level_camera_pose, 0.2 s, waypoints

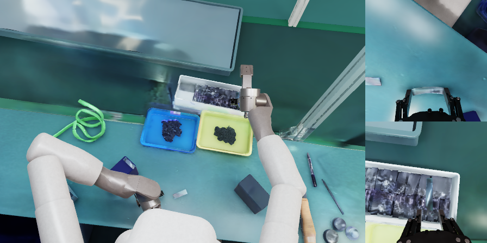R 266 1166 638, 4 89 45, 100 -1 -8, 33. L -98 1232 241, -6 99 12, -88 0 -47, 64. Camera 1245, 2 91 42, 100 -2 0
R567792409504589545600499492033 L476808310494599512412500453064

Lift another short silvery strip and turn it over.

R567783408504589545600499493034 L476808310493599512412500453040
